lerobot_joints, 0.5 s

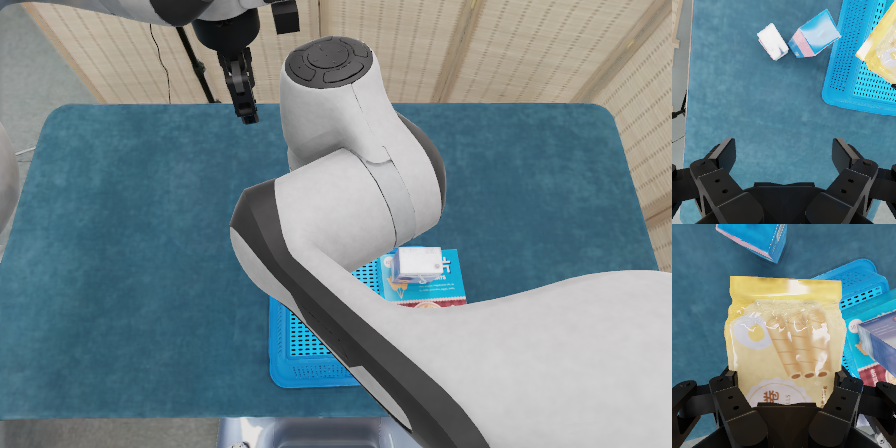R joints 52 -7 -24 -131 -2 122 4, 430 -21 261, -5 1 -100, -34 -94 1, 69. L joints -12 11 -3 -93 1 103 18, 597 94 375, 0 1 -100, -98 -20 0, 85. Camera 209 -27 830, 38 0 -92, -1 -100 0
{"right_j1.pos": 52.1, "right_j2.pos": -7.5, "right_j3.pos": -23.9, "right_j4.pos": -130.7, "right_j5.pos": -1.6, "right_j6.pos": 121.7, "right_j7.pos": 3.8, "right_grip.pos": 81, "left_j1.pos": -12.0, "left_j2.pos": 10.7, "left_j3.pos": -2.8, "left_j4.pos": -92.8, "left_j5.pos": 1.5, "left_j6.pos": 102.9, "left_j7.pos": 18.0, "left_grip.pos": 100}

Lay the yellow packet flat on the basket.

{"right_j1.pos": 54.4, "right_j2.pos": -8.2, "right_j3.pos": -22.5, "right_j4.pos": -140.0, "right_j5.pos": -1.9, "right_j6.pos": 131.0, "right_j7.pos": -8.0, "right_grip.pos": 34, "left_j1.pos": -12.0, "left_j2.pos": 10.7, "left_j3.pos": -2.8, "left_j4.pos": -92.8, "left_j5.pos": 1.5, "left_j6.pos": 102.9, "left_j7.pos": 18.0, "left_grip.pos": 100}
